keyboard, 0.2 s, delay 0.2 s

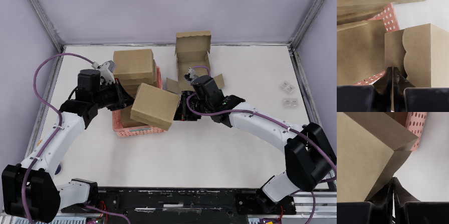R 10 809 452, -64 65 40, 76 57 30, 1. L -146 767 494, 54 56 63, 81 -56 -19, 2. Camera 956, -2 87 50, 100 2 0

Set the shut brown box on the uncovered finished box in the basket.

R> a12 f7 w9 z2 L> a14 f8 w9
